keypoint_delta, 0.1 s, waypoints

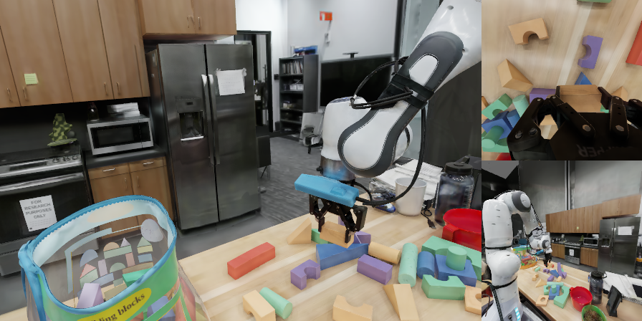R 210 408 658, -4 100 3, -71 -5 70, 70. Camera 531, -2 28 96, 100 7 0

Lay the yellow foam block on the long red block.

R459504504475498530532503473
